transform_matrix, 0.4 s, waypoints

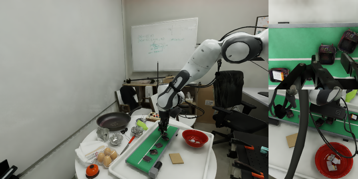R 626 -80 79, -2 0 -100, 7 100 0, 46. Camera 331 745 604, 53 -81 -24, -84 -54 -4
matrix: -0.997 0.070 -0.016 0.626 0.070 0.998 0.005 -0.080 0.016 0.003 -1.000 0.079; gripper: 0.046

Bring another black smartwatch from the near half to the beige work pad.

matrix: -0.997 0.075 -0.005 0.634 0.075 0.997 -0.004 -0.083 0.005 -0.004 -1.000 0.062; gripper: 0.047
